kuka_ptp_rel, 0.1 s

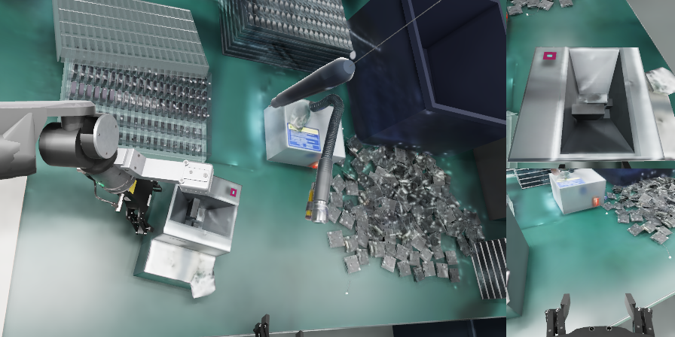R joints -60 9 28 -137 21 21 13, 291 -334 124, 86 1 -50, 1 -100 0, 70. L joints -37 33 58 -101 -20 50 -38, 392 -27 71, 14 -59 -80, -97 -25 1, 70. Camera 123 88 860, 48 -28 -83, 35 -81 47

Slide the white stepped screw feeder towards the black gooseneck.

R: GRIP(70.4)
L: PTP_REL {A1 0.58, A2 -0.88, A3 -0.22, A4 -0.07, A5 0.09, A6 0.50, A7 1.36}
